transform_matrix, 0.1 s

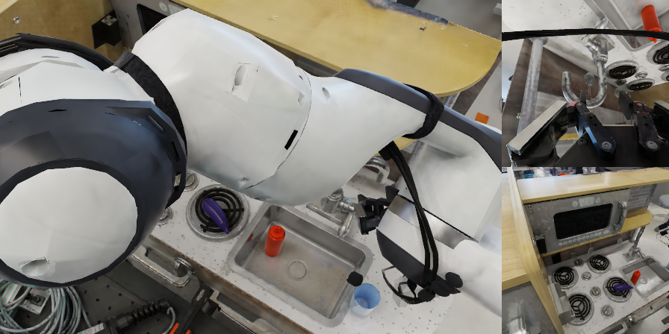R 650 -265 199, 44 56 -70, -77 64 3, 48. Camera 215 -306 897, 44 30 -84, 56 -83 0
matrix: -0.464 -0.766 0.445 0.650 -0.525 0.642 0.559 -0.265 -0.714 0.026 -0.700 0.199; gripper: 0.048

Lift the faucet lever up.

matrix: -0.390 -0.804 0.450 0.684 -0.514 0.595 0.618 -0.284 -0.764 0.010 -0.645 0.173
